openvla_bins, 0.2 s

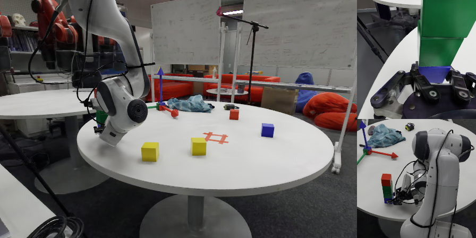R -314 49 861, -57 21 79, 78 -15 61, 50. Camera 324, 1 -96 -28

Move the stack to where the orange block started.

128 128 128 128 128 129 29
